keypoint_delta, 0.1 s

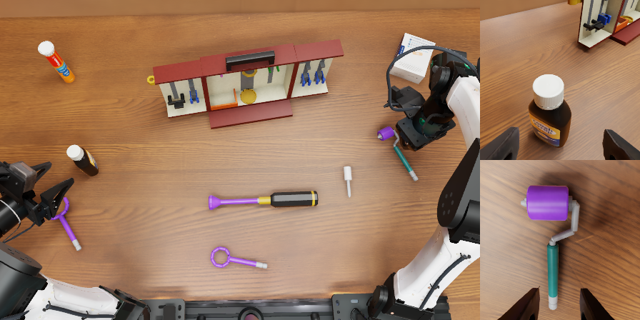R 381 848 333, 3 100 -4, 88 0 47, 31. L -379 797 238, 52 39 76, 83 -2 -56, 58. Camera 919, 0 95 32, 100 0 0

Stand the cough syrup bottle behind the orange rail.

R499508496500498491507499497 L492500500496490509502488502
